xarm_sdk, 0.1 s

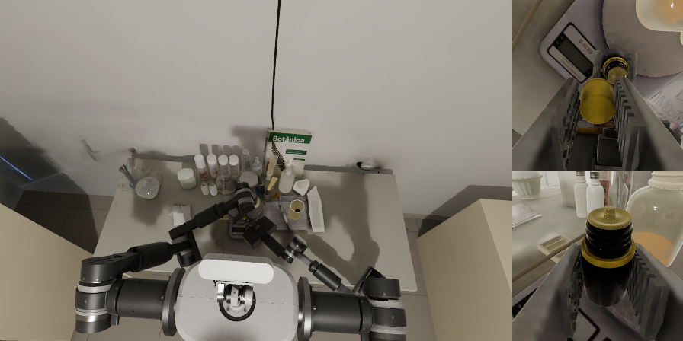R 423 27 76, 67 69 -25, 72 -70 0, 25. L 409 34 144, -1 1 -100, 76 -65 -1, 21. Camera -87 -42 1415, 50 2 -86, 7 -100 1
right.set_servo_cartesian([423.3, 26.9, 76.1, 179.2, -75.4, 46.6])
right.set_gripper_position(263)
left.set_servo_cartesian([409.4, 34.1, 144.4, -179.5, 0.0, 49.5])
left.set_gripper_position(220)

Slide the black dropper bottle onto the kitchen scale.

right.set_servo_cartesian([434.4, 19.6, 72.9, 179.2, -75.4, 46.6])
right.set_gripper_position(132)
left.set_servo_cartesian([410.0, 34.3, 145.3, -179.8, -0.4, 49.6])
left.set_gripper_position(87)
